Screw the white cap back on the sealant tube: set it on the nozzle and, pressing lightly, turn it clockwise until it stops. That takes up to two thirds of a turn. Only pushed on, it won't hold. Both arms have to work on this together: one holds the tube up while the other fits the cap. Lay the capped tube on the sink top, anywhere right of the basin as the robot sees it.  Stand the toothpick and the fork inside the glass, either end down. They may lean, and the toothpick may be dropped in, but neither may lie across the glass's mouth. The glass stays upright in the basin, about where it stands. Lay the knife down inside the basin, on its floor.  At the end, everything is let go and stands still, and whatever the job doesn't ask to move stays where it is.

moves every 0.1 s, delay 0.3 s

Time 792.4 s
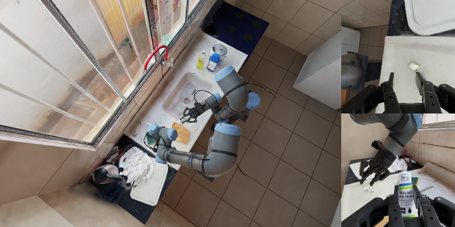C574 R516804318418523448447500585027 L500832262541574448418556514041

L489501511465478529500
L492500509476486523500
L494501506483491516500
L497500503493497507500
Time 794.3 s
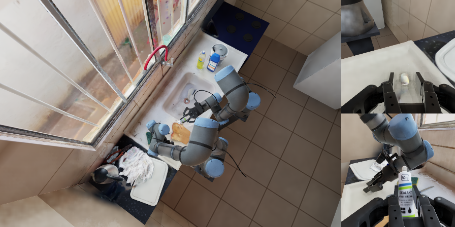C574 R516804318418523448447500585027 L499841257548554431418500443041

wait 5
L500500500500500500480
L500500500500500500480
L500500500500500500480
hold
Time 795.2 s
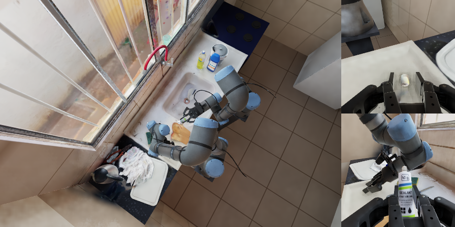C574 R516804318418523448447500585027 L499841257548554431418500443041

hold
hold
hold
hold
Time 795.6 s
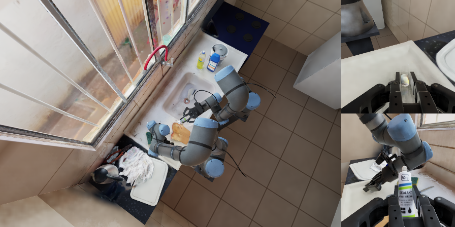C574 R516804318418523448447500585027 L499841257548554431418500443021

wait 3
L500500500500500500480
L500500500500500500480
L500500500500500500480
L500500500500500500485
L500500500500500500485
L500500500500500500485
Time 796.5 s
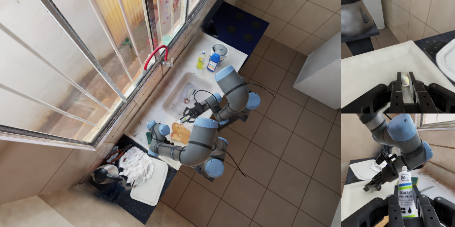C574 R516804318418523448447500585027 L499841257548554431418500443016

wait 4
L499495501
L499490502
L498478503
L497471504
L497472504
L498480504
L499490503
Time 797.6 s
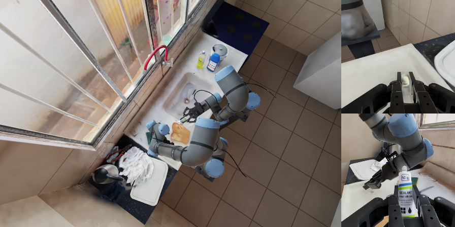C574 R516804318418523448447500585027 L499835257548554431418501443016

L499495502
hold
hold
hold
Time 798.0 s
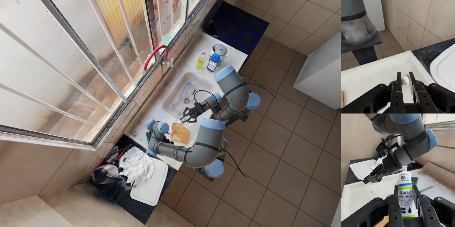C574 R516804318418523448447500585027 L498830258548554431418501443016

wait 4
L501495505
L501490511
L503477525508498503490
L504469535516495504490
L505460545533490508490
L504460548544487510490
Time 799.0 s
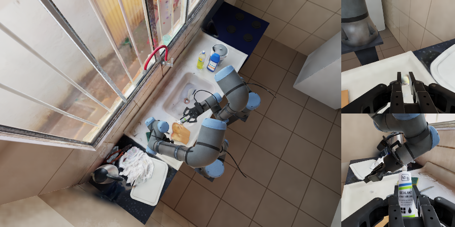C574 R516804318418523448447500585027 L499827262548555432418501442016

L503458549555483514490
L504459549558482515490
L503457549560481515490
L503457549560481515490
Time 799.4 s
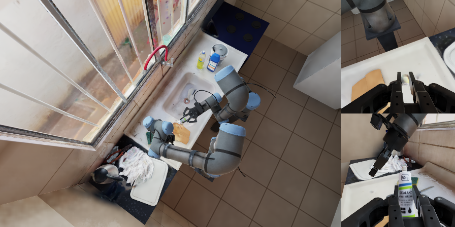C574 R516804318418523448447500585027 L501812279547585475426522436016

L503457549552484513490
L505458549544486511490
L509472544526492507490
L513486538515495504490
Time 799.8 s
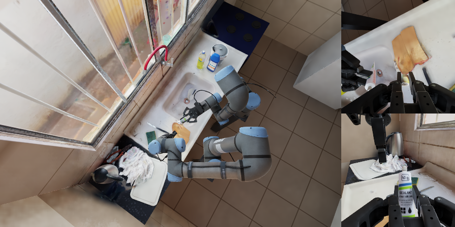C574 R516804318418523448447500585027 L502797297528582550433554449016

L513503524505499501490
L511509514
L506510504
L503505502
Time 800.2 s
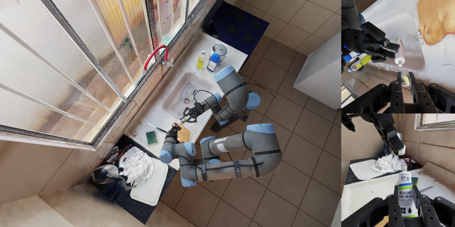C574 R516804318418523448447500585027 L506789311518568571433562458016

hold
hold
hold
L497498497
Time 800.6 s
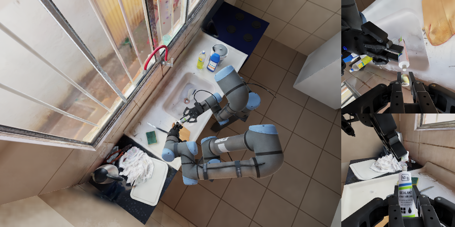C574 R516804318418523448447500585027 L507791312519567571433562459016

L493495493
L489504483498501500490
L488517475495502499490
L490531469484508497490
L492536467475513495490
L494539467460522493490
L494539466452527492490
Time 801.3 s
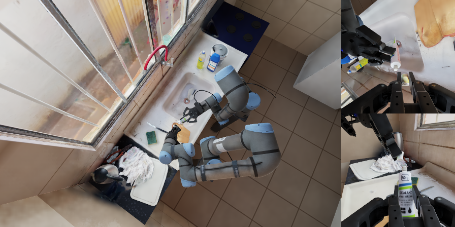C574 R516804318418523448447500585027 L504794306520570568433561458016

L493538466444531494490
L493538465443531496490
L492537466442531499490
L492536466443530500490
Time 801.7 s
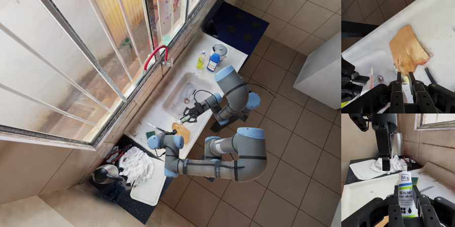C574 R516804318418523448447500585027 L502808294539590519424543451016

L491536467450526501490
L492536468458522502490
L492537471473515502490
L494538473484510501490
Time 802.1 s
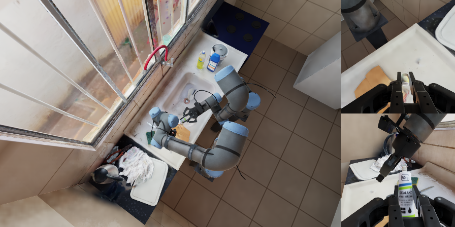C574 R516804318418523448447500585027 L498822280530570435406509467016

L495533480494503500490
L497527486
L498518493
L500514496
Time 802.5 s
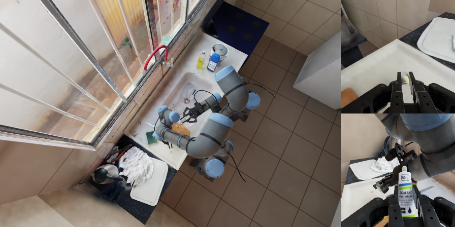C574 R516804318418523448447500585027 L496835271518551416402500480016

L500507498
L500504499
L500501499500500500514
L500500499500500500513
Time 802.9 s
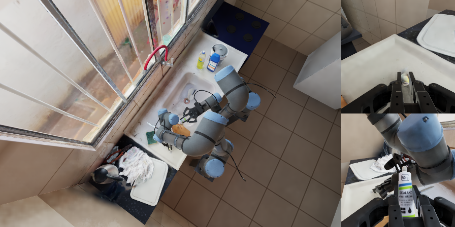C574 R516804318418523448447500585027 L495841269518551416402500479015

L499497502500500500515
L499494505500500500508
L497487512500500500506
L496482518500500500505
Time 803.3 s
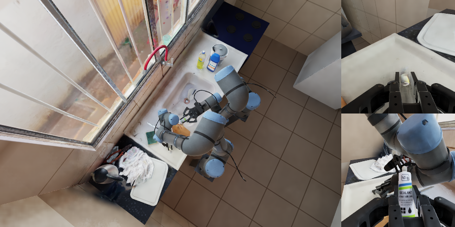C574 R516804318418523448447500585027 L495841269518551416402500479029

L497482512500494500500
L501486503500488500500
L504488494501472501500
L504486494501460501500
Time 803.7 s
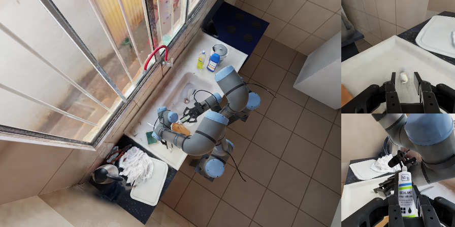C574 R516804318418523448447500585027 L494835274519551416402500478035

L504486493501446501500
L505487494500442500500
L504489494500439500500
L504489494500439500500
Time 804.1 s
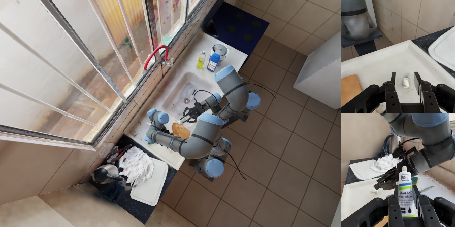C574 R516804318418523448447500585027 L496831272547552429417500445035

L503490492500439501500
L503489492500439501500
L502493490500438501505
L501495490500438501505
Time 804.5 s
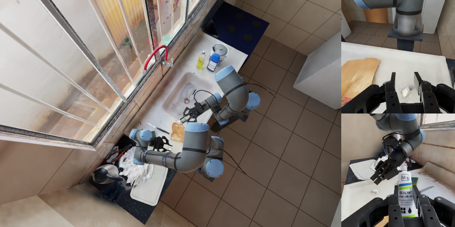C574 R516804318418523448447500585027 L497827270585552488486500401035

L501500489499439501506
L500503489499439501500
L499507489499439500500
L498509489500438500500
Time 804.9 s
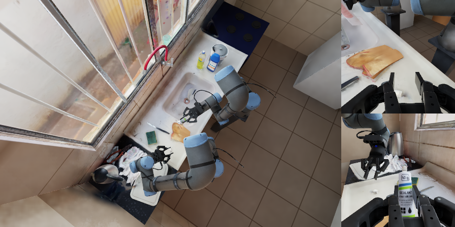C574 R516804318418523448447500585027 L498825267568553550560500420040

L498511489499443500500
L498512489499447501500
L498512490499463500500
L499511491500474500500
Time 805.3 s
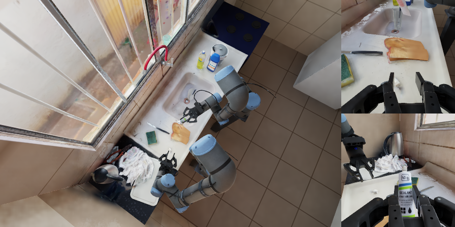C574 R516804318418523448447500585027 L498828263514554583599500483041

L500507495500489500500
L500503498500495500500
hold
hold
